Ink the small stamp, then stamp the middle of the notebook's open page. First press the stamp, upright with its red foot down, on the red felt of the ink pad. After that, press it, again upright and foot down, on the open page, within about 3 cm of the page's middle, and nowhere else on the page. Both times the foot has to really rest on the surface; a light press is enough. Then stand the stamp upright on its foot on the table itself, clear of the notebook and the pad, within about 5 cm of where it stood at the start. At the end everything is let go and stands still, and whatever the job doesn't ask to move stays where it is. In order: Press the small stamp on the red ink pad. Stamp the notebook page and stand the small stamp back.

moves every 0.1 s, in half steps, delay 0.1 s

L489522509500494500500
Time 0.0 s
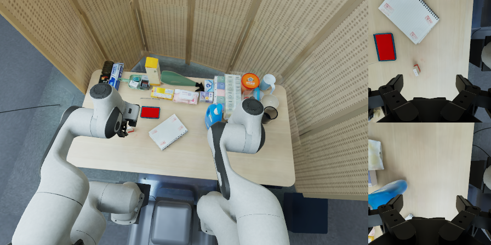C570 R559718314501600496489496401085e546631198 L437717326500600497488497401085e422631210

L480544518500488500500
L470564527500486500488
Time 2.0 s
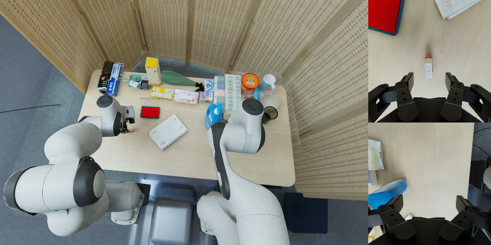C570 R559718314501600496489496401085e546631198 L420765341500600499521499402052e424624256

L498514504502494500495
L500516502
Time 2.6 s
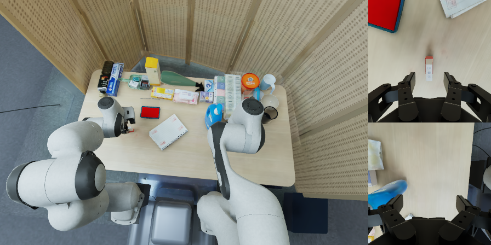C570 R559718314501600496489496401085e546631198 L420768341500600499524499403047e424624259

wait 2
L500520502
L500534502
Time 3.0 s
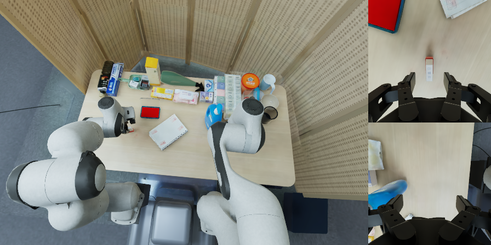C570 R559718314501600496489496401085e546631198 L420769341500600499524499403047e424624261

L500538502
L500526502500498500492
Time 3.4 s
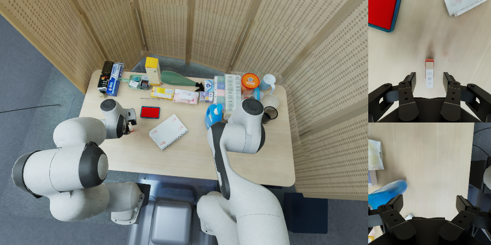C570 R559718314501600496489496401085e546631198 L420775341500600499525499403039e424626267

L500518502
L500512502
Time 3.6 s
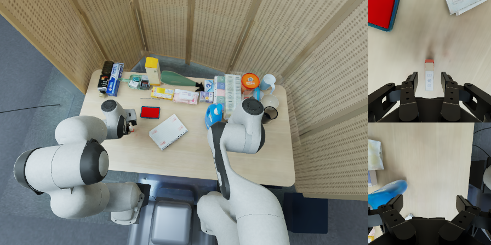C570 R559718314501600496489496401085e546631198 L419777341500600499526499403039e424626268

L502512502500500500490
L502514500500500500490
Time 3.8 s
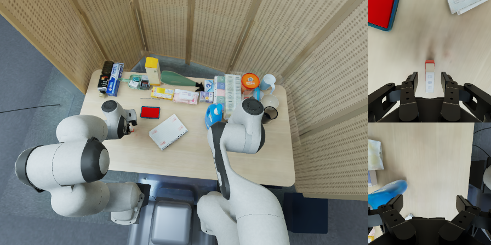C570 R559718314501600496489496401085e546631198 L420778341500600499526499403036e424627270

L500514500500500500493
L500508502500500500472
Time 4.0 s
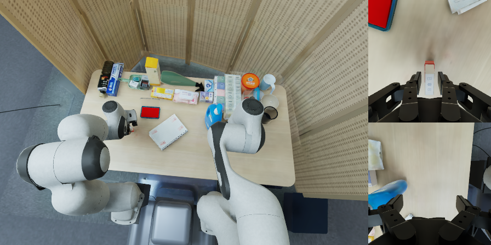C570 R559718314501600496489496401085e546631198 L420780341500600499526499403028e424627271

L500502502500500500472
L500500502500500500473
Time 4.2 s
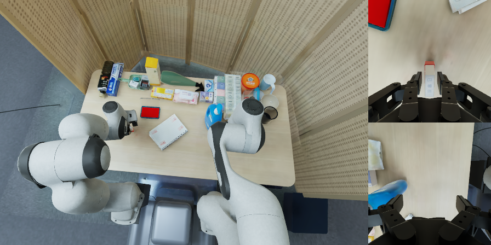C570 R559718314501600496489496401085e546631198 L420780342500600499526499403017e424627272

L500500498500500500483
L500500498500500500485
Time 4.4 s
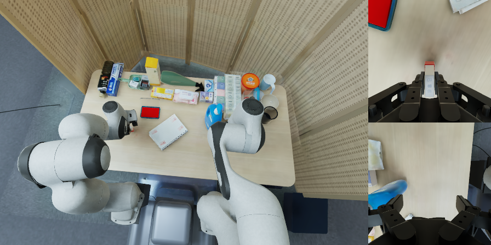C570 R559718314501600496489496401085e546631198 L420780342500600499526499403015e424627272

L500500498500500500485
L502484500500500500485
L502466500
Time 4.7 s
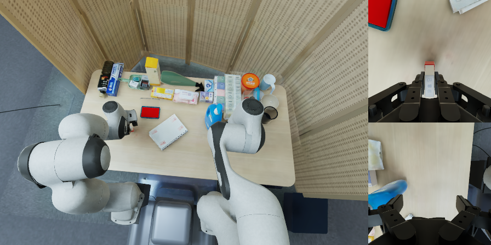C570 R559718314501600496489496401085e546631198 L420780342500600499526499403015e424627270

L515454515
L527456528
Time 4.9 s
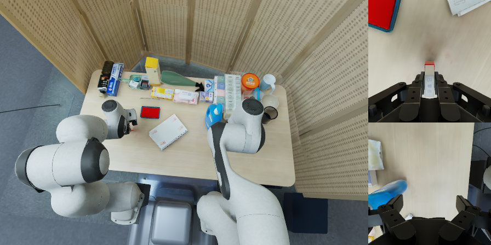C570 R559718314501600496489496401085e546631198 L420774343500600499526499403015e425626267

L542478544
L547490550
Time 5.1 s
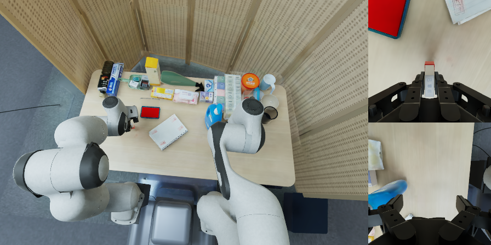C570 R559718314501600496489496401085e546631198 L425771347500600499526499403015e425626267

L545500548
L545500550
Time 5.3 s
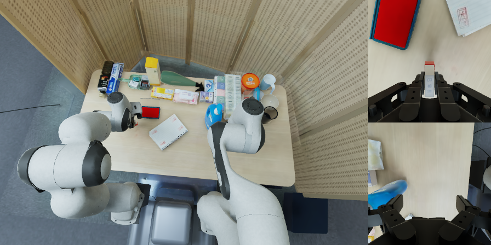C570 R559718314501600496489496401085e546631198 L430771352500600499526499403015e427627270

L545498552
L543500550
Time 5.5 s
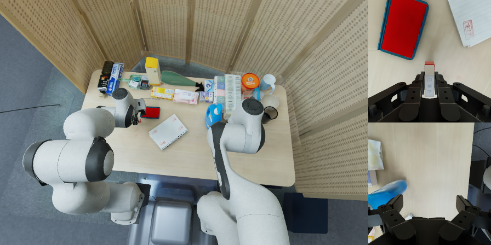C570 R559718314501600496489496401085e546631198 L435771357500600499526499403015e428628273

L543502548
L538502545
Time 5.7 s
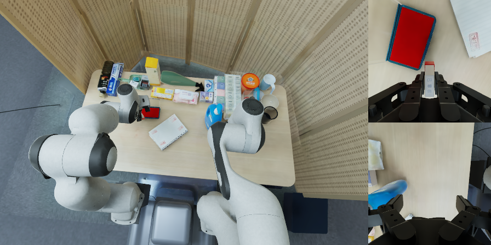C570 R559718314501600496489496401085e546631198 L439771362500600499526499403015e429629277

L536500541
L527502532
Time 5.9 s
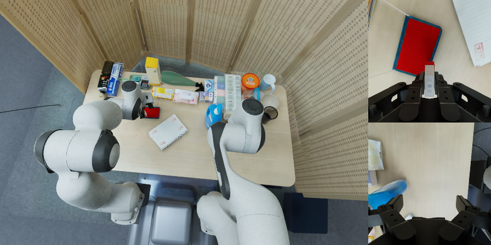C570 R559718314501600496489496401085e546631198 L443772366500600499526499403015e430631280

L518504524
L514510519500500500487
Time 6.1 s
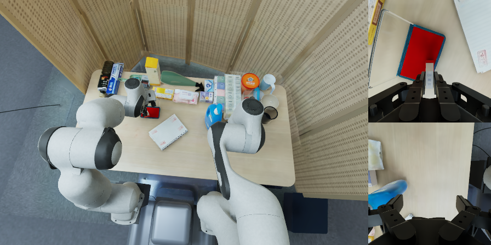C570 R559718314501600496489496401085e546631198 L446772369500600499526499403013e431632282

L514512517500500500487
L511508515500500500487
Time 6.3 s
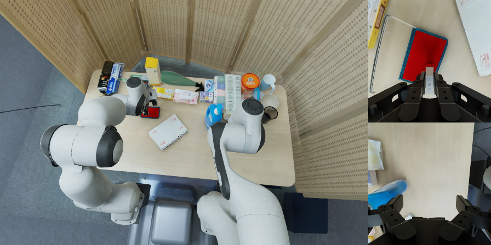C570 R559718314501600496489496401085e546631198 L447773370500600499526499403013e431633284

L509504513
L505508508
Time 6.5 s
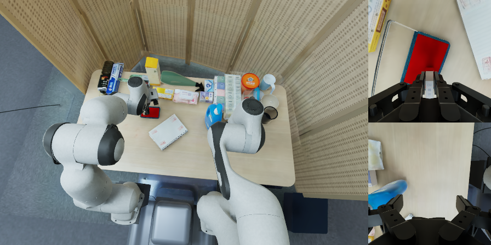C570 R559718314501600496489496401085e546631198 L448773371501600499526499403013e431633285

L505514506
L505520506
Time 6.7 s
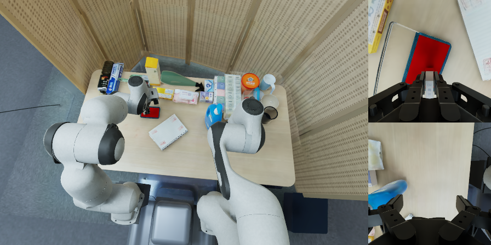C570 R559718314501600496489496401085e546631198 L448773372501600499526499403013e432634285

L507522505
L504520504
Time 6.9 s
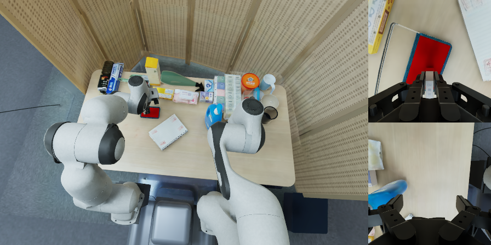C570 R559718314501600496489496401085e546631198 L448773372500600499526499403013e432634285

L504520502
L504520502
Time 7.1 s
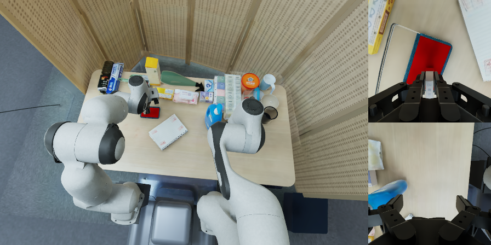C570 R559718314501600496489496401085e546631198 L448773372500600499526499403013e432634285

L502520502
L502520502
L502520502
L502520502
L502520502
L502512500
L502506500
L502506500500500500517
L502506500500500500517
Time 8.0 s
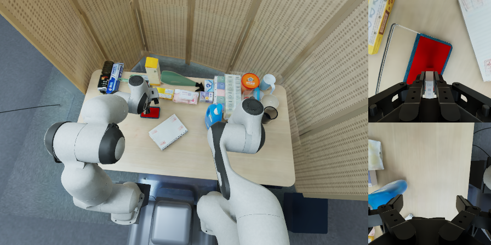C570 R559718314501600496489496401085e546631198 L448773372500600499526499403013e432634286

L502506500500500500517
L500502502500500500509
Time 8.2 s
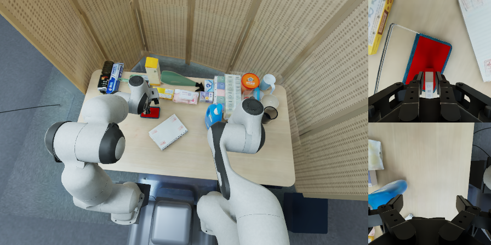C570 R559718314501600496489496401085e546631198 L449774372500600499526499403030e432634286

hold
hold
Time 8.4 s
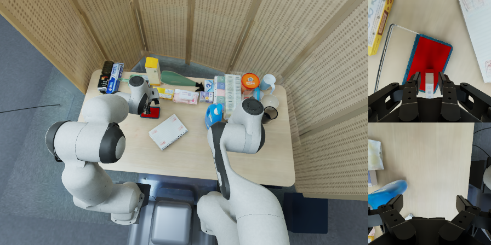C570 R559718314501600496489496401085e546631198 L449774372500600499526499403030e432634286

hold
hold
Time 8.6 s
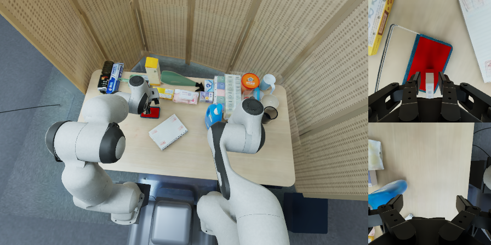C570 R559718314501600496489496401085e546631198 L449774372500600499526499403030e432634286

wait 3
L492508497
L485514495
L484516496
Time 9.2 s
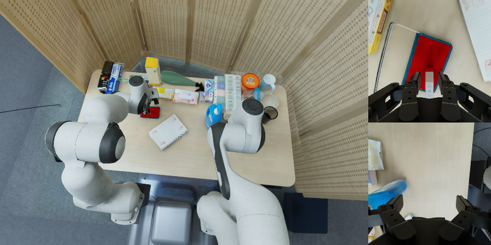C570 R559718314501600496489496401085e546631198 L447775372500600498526498403030e431634286

L490514499
L494510499
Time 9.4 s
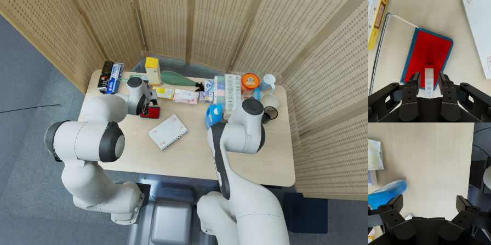C570 R559718314501600496489496401085e546631198 L446776371500600499526498403030e431635287

L492510499
L488512497
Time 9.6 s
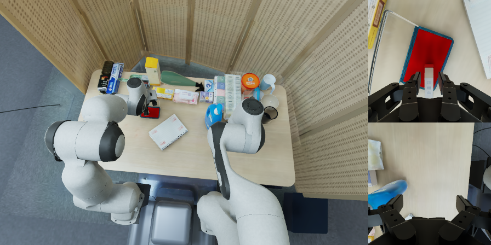C570 R559718314501600496489496401085e546631198 L445777371500600498526498403030e431635287

L490512499
L496508500502500500470
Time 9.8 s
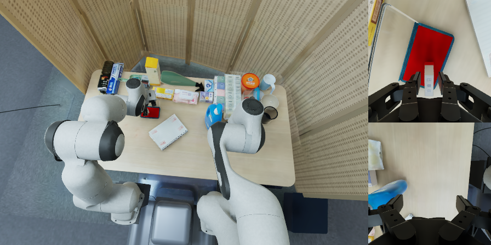C570 R559718314501600496489496401085e546631198 L443778371500600498526498403030e431635288

L502504502502500500470
L502502500500500500473
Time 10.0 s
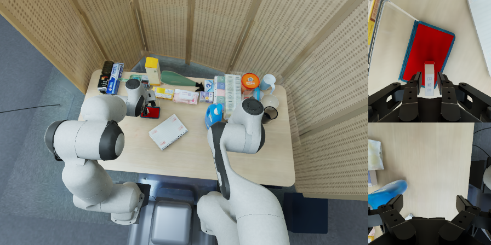C570 R559718314501600496489496401085e546631198 L443778371500600499526499403018e431635288

L502502500500500500482
L502502500500500500485
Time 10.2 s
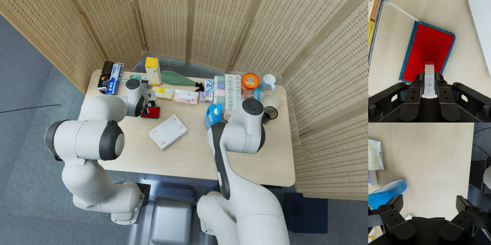C570 R559718314501600496489496401085e546631198 L443778371500600499526499403015e431635288

L502502500500500500485
L502506500500500500485
L500510500
L500508500
L500508500
L500508500
L500508500
L500508500
L500508500
L500508500
L500508500
L502490498
L506472497
L522460482
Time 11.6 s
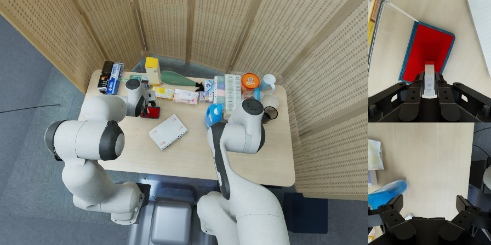C570 R559718314501600496489496401085e546631198 L444777371500600499526499403015e431634286

L539460466
L552482453
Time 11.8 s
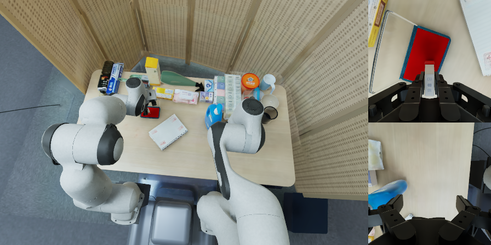C570 R559718314501600496489496401085e546631198 L448772368500600499526499403015e431632282

L554494453
L552498455
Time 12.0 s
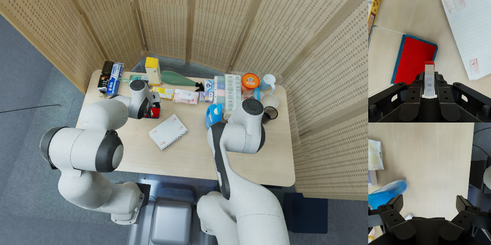C570 R559718314501600496489496401085e546631198 L454772363500600499526499403015e433631279

L532496473
L531496471
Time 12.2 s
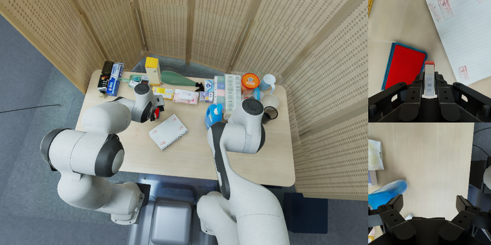C570 R559718314501600496489496401085e546631198 L458771359500600499526499403015e433630277

L539500466
L558500450
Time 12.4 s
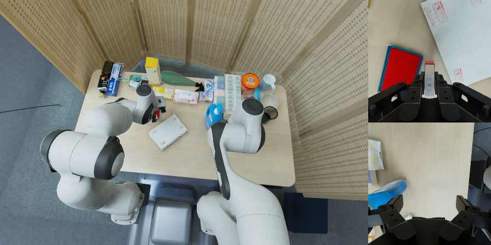C570 R559718314501600496489496401085e546631198 L462771356500600498526498403015e434629275

L537498470
L528498473
